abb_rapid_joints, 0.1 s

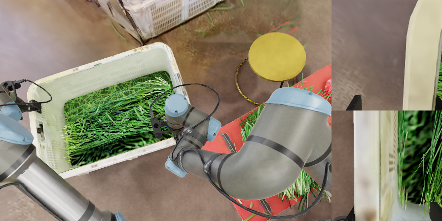R joints -38 -135 -105 -28 97 -49, 458 61 303, -5 13 -99, 98 20 -2, 88. L joints -52 -142 -83 -46 91 28, 633 700 311, 0 0 -100, 19 -98 0, 87. Camera 147 -21 1496, 33 9 -94, -10 -99 -13
T_ROB_R: MoveAbsJ [-38.0,-134.6,-104.6,-28.0,96.6,-49.5], vmax, fine, tool0;
T_ROB_R: g_MoveTo 87.6;
T_ROB_L: MoveAbsJ [-51.6,-142.2,-83.1,-45.8,91.3,27.6], vmax, fine, tool0;
T_ROB_L: g_MoveTo 87.2;

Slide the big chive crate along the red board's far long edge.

T_ROB_R: MoveAbsJ [-38.9,-134.3,-104.1,-28.1,96.5,-50.3], vmax, fine, tool0;
T_ROB_R: g_MoveTo 87.4;
T_ROB_L: MoveAbsJ [-51.6,-141.9,-83.5,-45.7,91.3,26.7], vmax, fine, tool0;
T_ROB_L: g_MoveTo 87.4;
